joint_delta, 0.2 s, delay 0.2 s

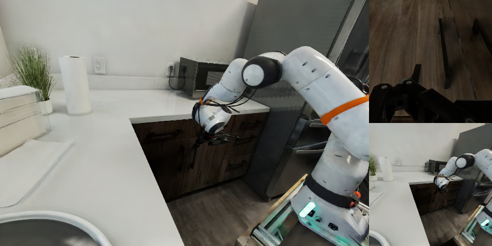R joints 17 55 -14 -104 93 176 -72, 633 -60 -205, 37 -6 -93, 17 98 0, 88. Camera -20 673 398, 70 -58 -42, -59 -80 13

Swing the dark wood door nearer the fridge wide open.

R485608497643561503452500
